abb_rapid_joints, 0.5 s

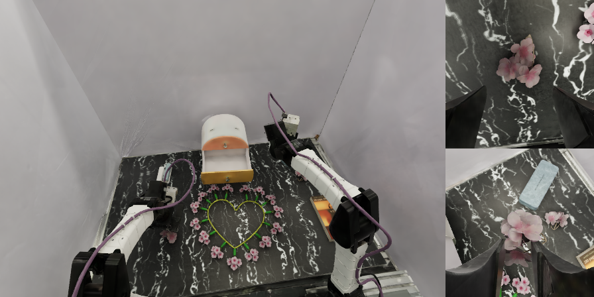R joints 20 110 105 -36 41 28, 506 -226 254, 77 -43 -48, -48 -88 3, 33. L joints -7 86 57 -42 0 6, 287 273 81, 32 -4 -95, -22 -97 -4, 80. Camera -93 58 892, 69 -4 -72, -8 -100 -3
T_ROB_R: MoveAbsJ [19.5,110.0,105.1,-35.9,41.3,28.4], vmax, fine, tool0;
T_ROB_R: g_MoveTo 32.7;
T_ROB_L: MoveAbsJ [-6.5,85.7,56.6,-42.2,-0.2,5.9], vmax, fine, tool0;
T_ROB_L: g_MoveTo 80.0;

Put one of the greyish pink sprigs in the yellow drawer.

T_ROB_R: MoveAbsJ [31.6,121.0,125.1,-41.5,44.3,30.7], vmax, fine, tool0;
T_ROB_R: g_MoveTo 0.0;
